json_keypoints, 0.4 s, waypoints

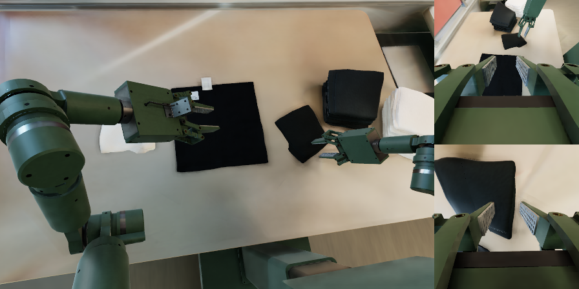R 396 -169 28, 27 16 -95, -83 -45 -31, 48. L 431 239 272, 19 -71 -68, -98 -17 -10, 39. Camera 214 308 774, 29 -15 -95, -13 -99 12
{"right": {"points": [364.1, -187.4, 141.6, 425.0, -153.0, 38.2, 367.8, -184.2, 16.9]}, "left": {"points": [408.1, 323.8, 353.3, 401.7, 233.9, 268.7, 459.8, 243.7, 274.6]}}

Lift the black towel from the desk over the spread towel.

{"right": {"points": [364.3, -187.3, 141.2, 407.8, -162.4, 31.3, 385.3, -174.8, 22.9]}, "left": {"points": [408.0, 323.6, 353.3, 391.3, 231.9, 267.7, 470.0, 245.2, 275.7]}}
